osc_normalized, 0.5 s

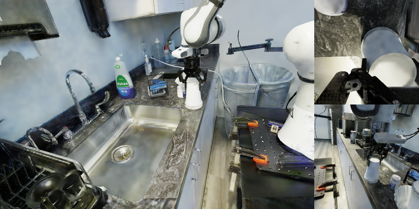R 409 -165 98, 0 0 -100, -100 5 0, 67. Camera 277 564 431, 37 -80 -48, -93 -35 -14

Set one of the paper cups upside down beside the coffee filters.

[0.001, -0.001, 0.581, 0.000, 0.000, 0.000, -0.52]
